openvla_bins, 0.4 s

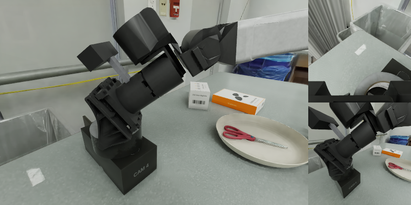R -97 76 311, -81 53 25, 1 -42 91, 34. Camera 317, 0 -91 -42

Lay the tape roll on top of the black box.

127 126 127 127 127 129 166
